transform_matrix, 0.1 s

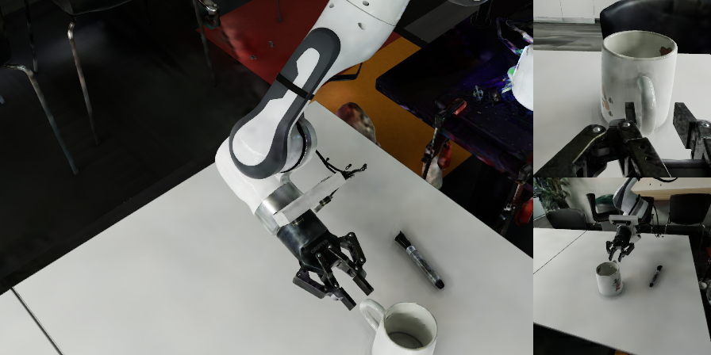R 641 57 81, 1 96 -27, 100 -1 1, 38. Camera 1177 410 1078, -45 -49 -75, -73 68 0
matrix: -0.004 1.000 0.013 0.641 0.272 -0.012 0.962 0.057 0.962 0.007 -0.272 0.081; gripper: 0.038

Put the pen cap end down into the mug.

matrix: 0.012 1.000 0.016 0.620 0.450 -0.019 0.893 0.040 0.893 -0.004 -0.451 0.100
